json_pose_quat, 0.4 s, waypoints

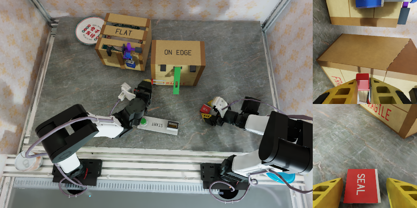R 268 -243 12, 44 75 -50, 86 -51 0, 57. L 350 21 101, 94 -26 -21, 22 -1 98, 15. Camera 10 -29 844, 32 2 -95, 3 -100 -1
{"right": {"position": [0.268, -0.243, 0.012], "rotation": [0.250, -0.751, -0.430, -0.434], "gripper": 0.057}, "left": {"position": [0.350, 0.021, 0.101], "rotation": [0.508, 0.608, 0.485, 0.369], "gripper": 0.015}}

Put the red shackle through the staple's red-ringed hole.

{"right": {"position": [0.257, -0.240, 0.059], "rotation": [0.223, -0.792, -0.366, -0.436]}, "left": {"gripper": 0.000}}
